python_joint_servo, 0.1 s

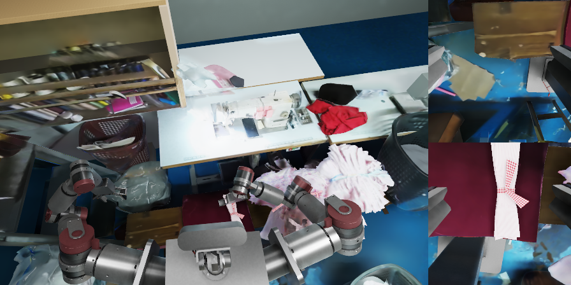R joints 148 -91 -134 -83 35 113 58, 302 -111 -15, 20 4 -98, 17 -99 0, 82. L joints 36 48 -65 -113 -79 129 -69, 315 462 145, -2 -1 -100, 3 -100 1, 82. Camera -120 -11 1279, 53 -2 -85, -9 -100 -3
right.servo_j([2.587, -1.588, -2.337, -1.445, 0.605, 1.974, 1.009])
right.gripper.move(0.082)
left.servo_j([0.636, 0.830, -1.131, -1.975, -1.380, 2.248, -1.212])
left.gripper.move(0.082)

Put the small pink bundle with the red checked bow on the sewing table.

right.servo_j([2.588, -1.609, -2.342, -1.432, 0.595, 1.968, 1.011])
